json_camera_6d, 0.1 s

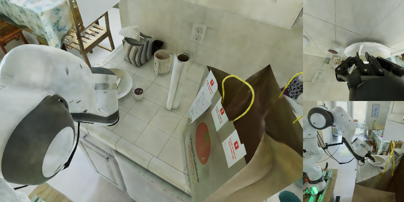R -187 -53 943, 21 -3 98, -97 -8 21, 31. Camera 762, 0 -62 -78
{"arm": {"position": [-0.187, -0.053, 0.943], "rotation": [-0.067, 0.997, 0.047, -0.974, -0.076, 0.212], "gripper": 0.031}}

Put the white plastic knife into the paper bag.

{"arm": {"position": [-0.184, -0.061, 0.946], "rotation": [-0.070, 0.996, 0.057, -0.973, -0.081, 0.214], "gripper": 0.031}}
